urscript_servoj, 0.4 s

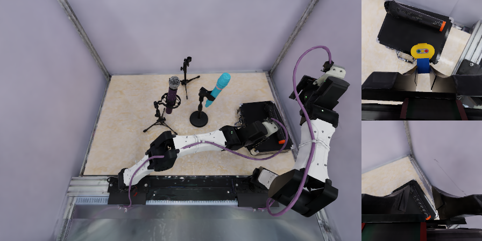R joints -30 65 65 -20 -2 -1, 331 -488 298, 82 -43 -37, -46 -89 0, 64. L joints -75 135 120 -24 -11 -4, 189 -293 136, 37 -70 -61, -90 -44 -5, 33. Camera -109 18 862, 49 4 -87, 1 -100 -4
servoj([-0.5305, 1.1362, 1.1259, -0.3549, -0.0431, -0.0125]) # right
rq_move(73) # right
servoj([-1.3167, 2.3507, 2.0981, -0.4185, -0.1945, -0.0744]) # left
rq_move(162) # left

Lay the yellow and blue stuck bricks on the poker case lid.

servoj([-1.2930, 2.5387, 2.3394, -0.3567, -0.0103, 0.0396]) # left
rq_move(255) # left
